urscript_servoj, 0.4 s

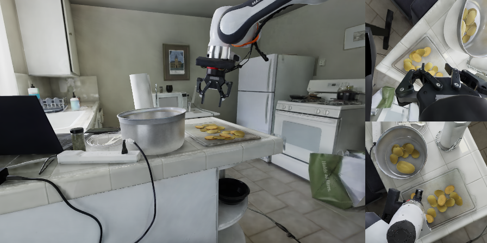R joints 12 12 -7 -102 2 123 71, 657 56 151, 16 3 -99, 91 37 16, 69. Camera 219 692 243, 67 -71 -21, -73 -68 -3
servoj([0.2026, 0.2023, -0.1288, -1.7819, 0.0316, 2.1462, 1.2376])
rq_move(55)

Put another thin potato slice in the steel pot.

servoj([0.1665, 0.0893, -0.1588, -2.0461, -0.0094, 2.2806, 1.1107])
